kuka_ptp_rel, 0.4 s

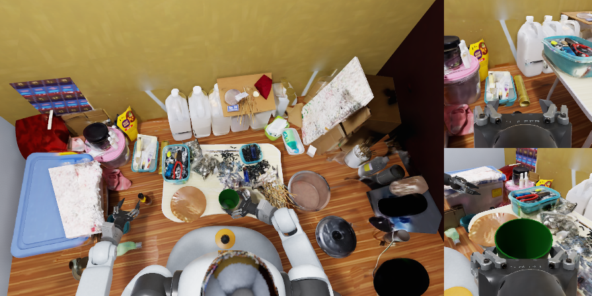R joints -83 62 18 120 -2 -29 -46, 350 -15 387, 39 74 -55, 88 -47 -1, 89. L joints 113 -48 -48 -99 -41 0 14, 370 450 311, 86 -12 -50, -14 -99 0, 74. Camera 46 39 1593, 43 -2 -90, 0 -100 2

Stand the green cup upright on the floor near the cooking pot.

R: PTP_REL {A1 1.10, A2 -0.60, A3 1.11, A4 4.08, A5 0.90, A6 -4.69, A7 -1.16}
R: GRIP(70.0)
L: GRIP(75.5)
